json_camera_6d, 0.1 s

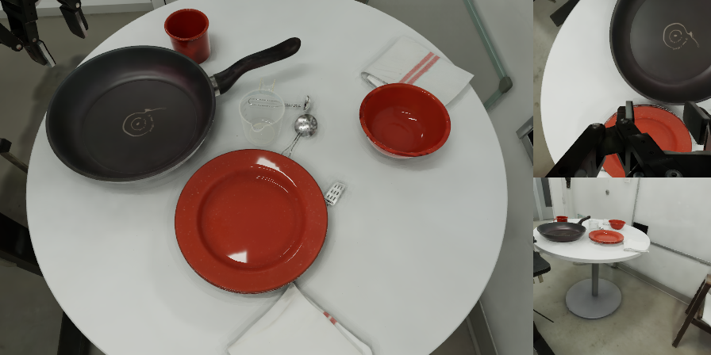R -236 -155 443, -6 46 89, 49 -76 43, 51. Camera 640, 1 -45 -89
{"arm": {"position": [-0.236, -0.155, 0.443], "rotation": [-0.871, -0.459, 0.176, 0.488, -0.760, 0.429], "gripper": 0.051}}

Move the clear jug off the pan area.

{"arm": {"position": [-0.198, -0.157, 0.472], "rotation": [-0.808, -0.544, 0.226, 0.588, -0.717, 0.375], "gripper": 0.043}}
